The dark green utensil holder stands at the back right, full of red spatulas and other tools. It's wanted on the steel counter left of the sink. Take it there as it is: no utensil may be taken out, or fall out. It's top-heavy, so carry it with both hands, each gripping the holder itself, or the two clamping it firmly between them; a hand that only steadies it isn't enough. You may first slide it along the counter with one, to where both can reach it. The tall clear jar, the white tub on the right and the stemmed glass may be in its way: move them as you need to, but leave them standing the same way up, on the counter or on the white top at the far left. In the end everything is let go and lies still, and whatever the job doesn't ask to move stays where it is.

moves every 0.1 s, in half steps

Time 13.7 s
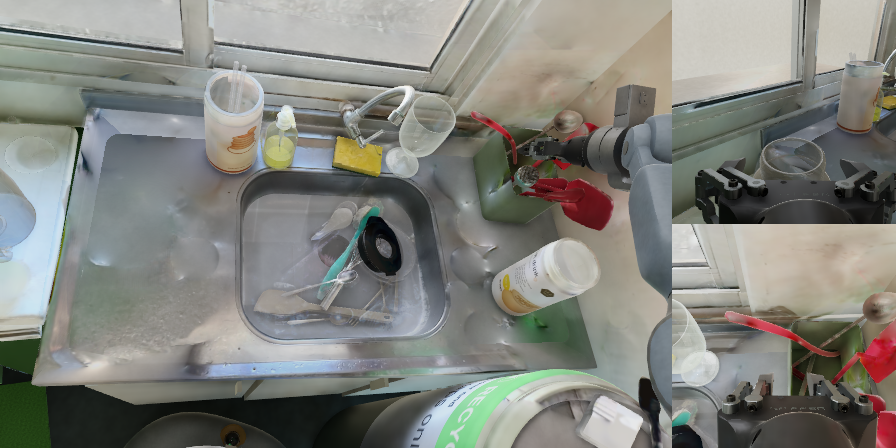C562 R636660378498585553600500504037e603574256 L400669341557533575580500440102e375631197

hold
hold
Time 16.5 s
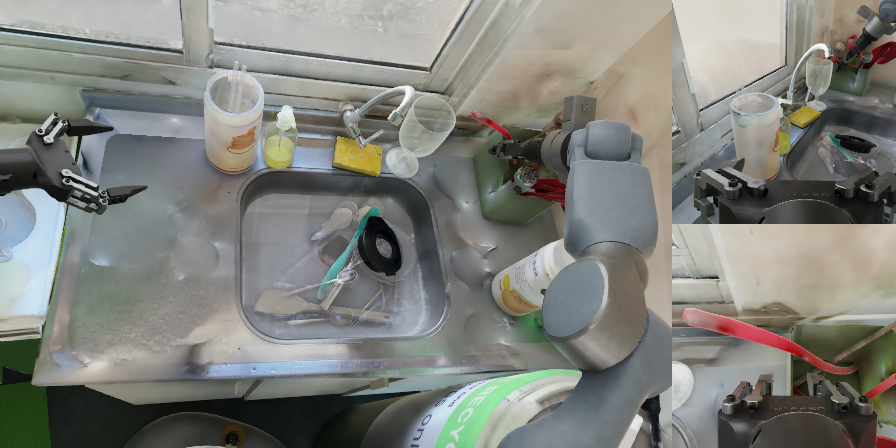C562 R637685394498585553600500505037e600598274 L466649341573545551557500418103e368627224

R499498502501500502463 L500500500500500500460
R500498500500500500463 L500500500500500500460
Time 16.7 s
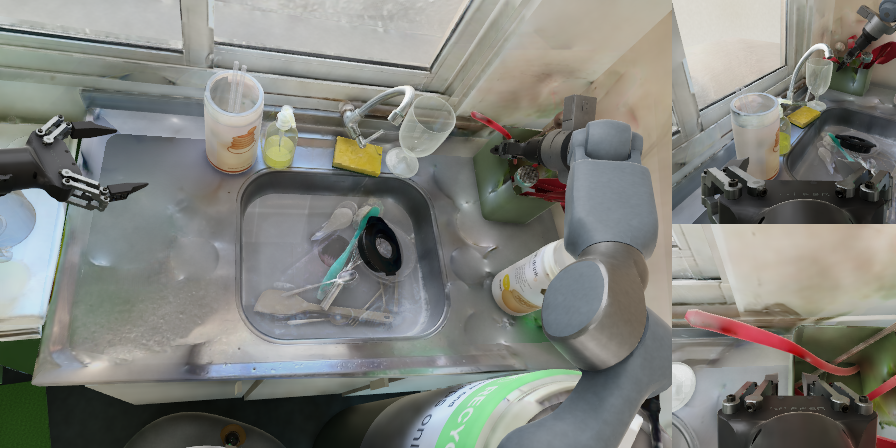C562 R636684394498585553600500505016e600598274 L466649341573545551557500418085e368627224

R502500501500500500474 L500500500500500500460
R500502500500500500494 L500500500500500500460
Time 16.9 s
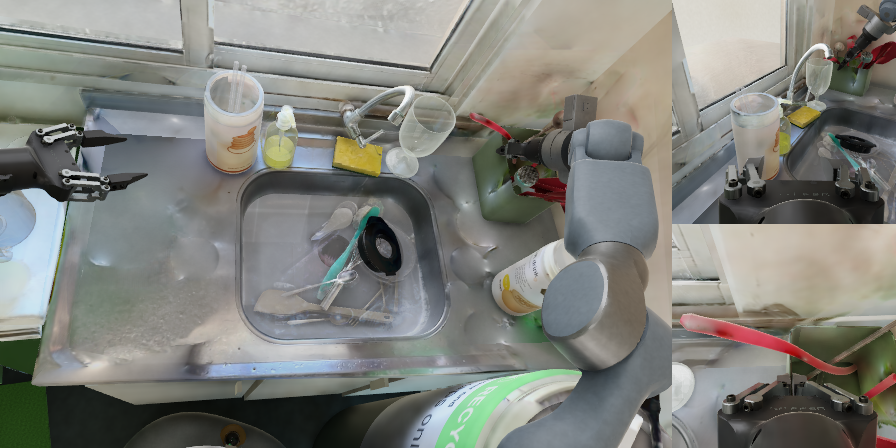C562 R636684394498585553600500505003e600598274 L466649341573545551557500418057e368627224

L500500500500500500472
L500500500500500500484
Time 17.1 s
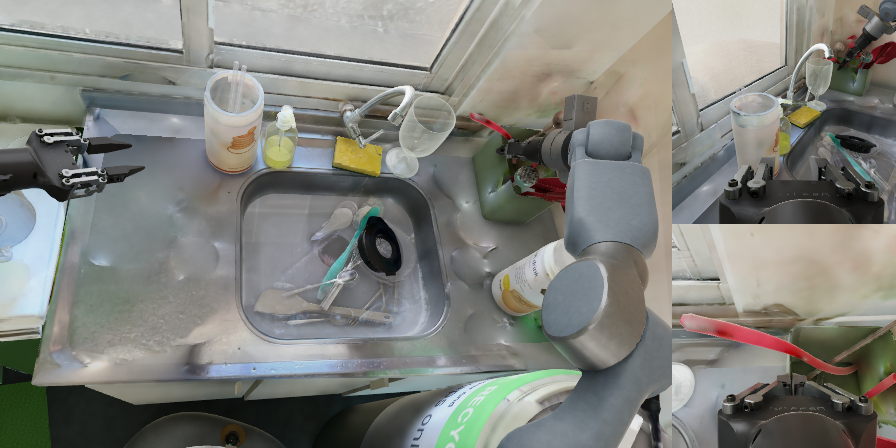C562 R636684394498585553600500505003e600598274 L466649341573545551557500418037e368627224

hold
hold
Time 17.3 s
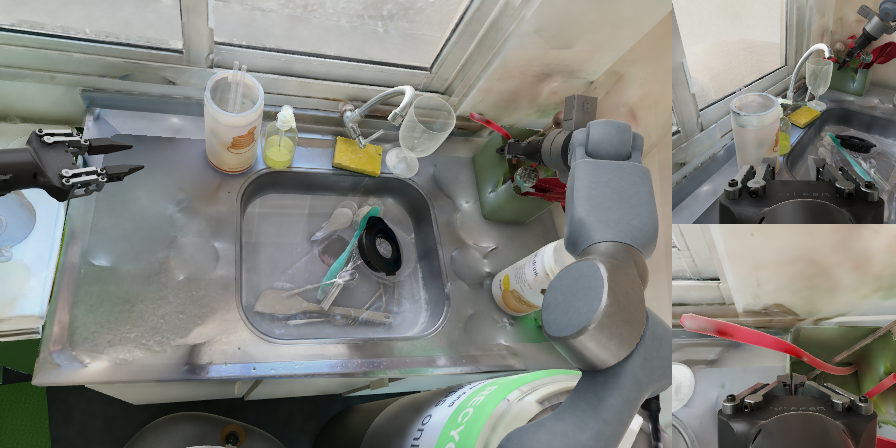C562 R636684394498585553600500505003e600598274 L466649341573545551557500418035e368627224

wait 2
R498502492500496500497 L523502501496498501500
R494502487500494500497 L549504504494498502500
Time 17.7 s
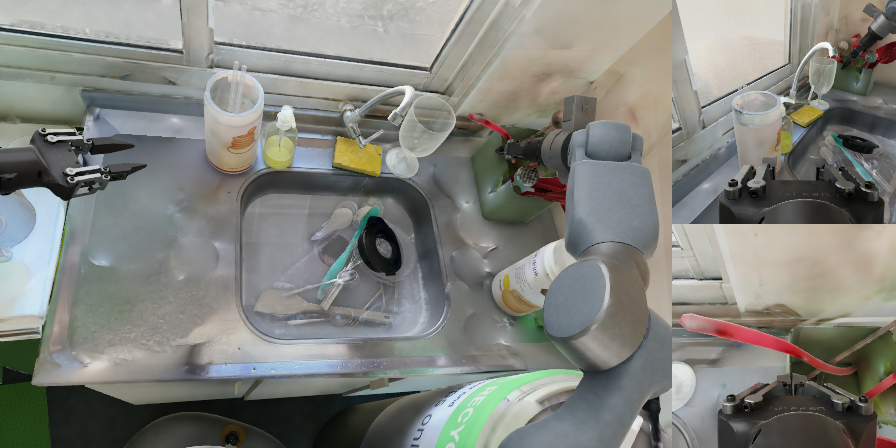C562 R636684394497584554600500506003e600597274 L468650342572546551558499419035e368627226

R491504476498490501497 L588504501492500502500
R490504467498486501497 L603504503490496503500
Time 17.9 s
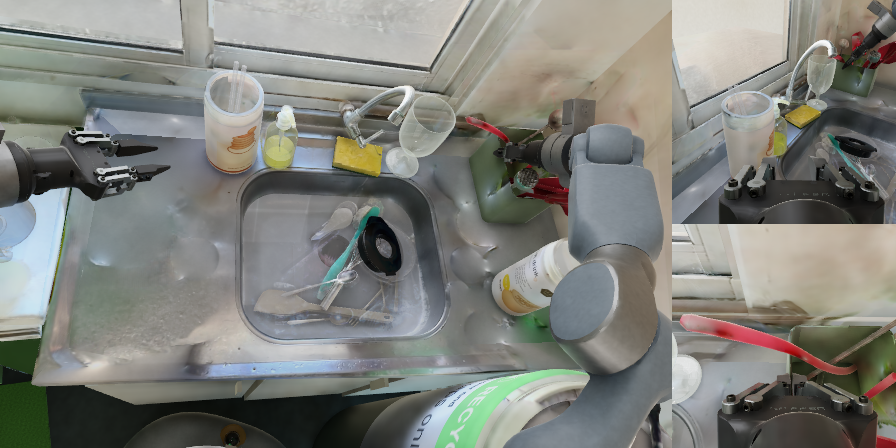C562 R634684392494584554599500511003e600595273 L477651343571549551560496420035e368627235

R487504456498482501497 L611504501492498502500
R485504448498480501497 L604504500492500502500
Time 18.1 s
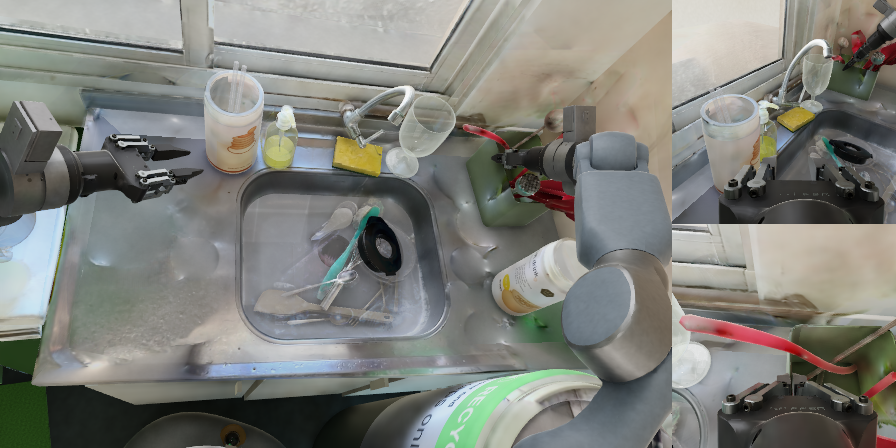C562 R632684388490584553598500518003e601592270 L488651343570551550561494421035e369628246

R481504443498478501497 L605504502490498503500
R479504444498476499497 L607506504489498505500
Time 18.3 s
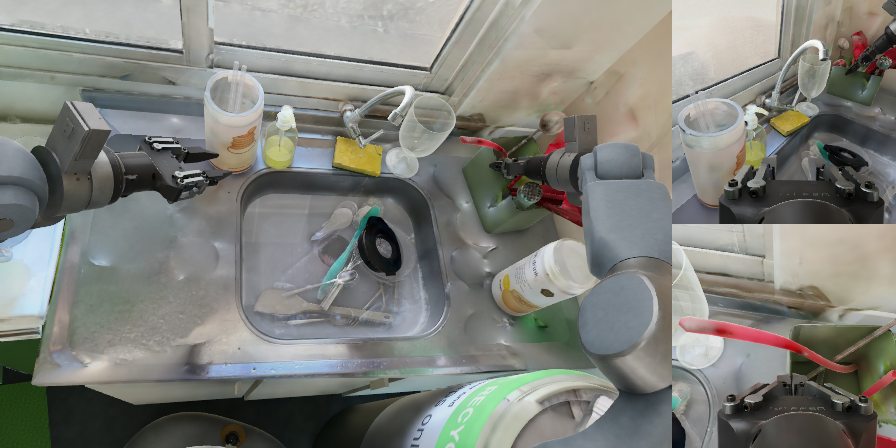C562 R630684382486584552596499527003e602588268 L499652343569553549562491422035e372627258

R473504445496476499497 L607506502489498505500
R470504448498476501497 L598498513493496504500
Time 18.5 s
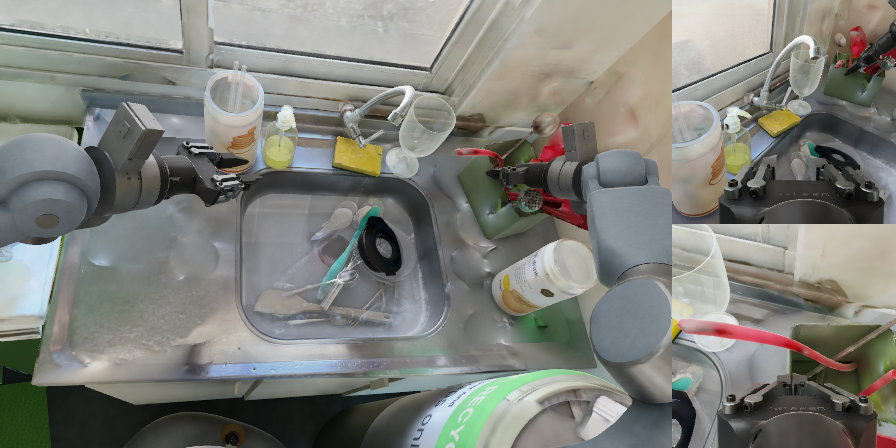C562 R627684378482584550593499536003e603585265 L510653344567556548563489423035e377624271

R472504454498476501497 L601502512492496502500
R475504459498476501498 L603506511490494503500
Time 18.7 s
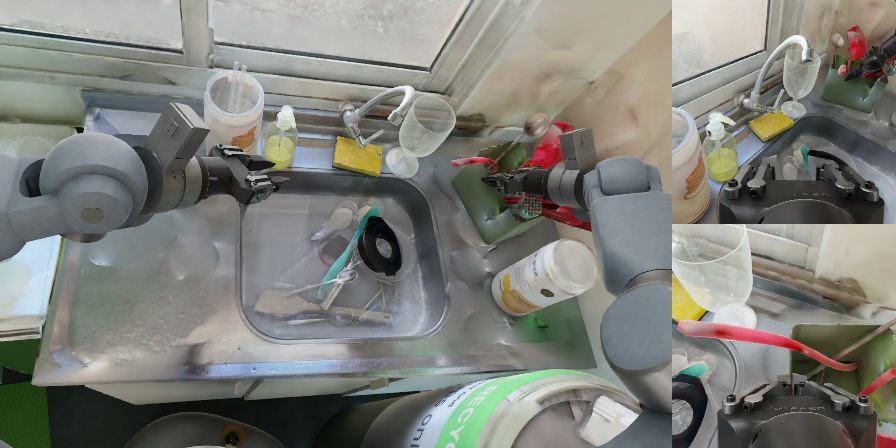C562 R624684374477584549590499544003e603583264 L520654344566559547565487425035e385621283

R479504464498476501497 L603504509490496503500
R479504464498478501497 L598504513490496503500
